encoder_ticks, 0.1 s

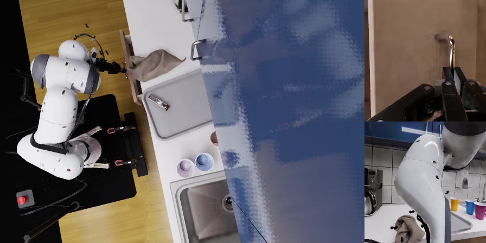R joints 50 61 31 -112 -93 95 65, 263 424 70, 81 -29 -51, -53 -1 -85, 7. Camera 515 -38 1362, 2 6 -100, 97 -23 0
2615,2744,2399,771,986,3127,2786,7

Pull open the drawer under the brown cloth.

2634,2745,2417,766,1008,3115,2805,0
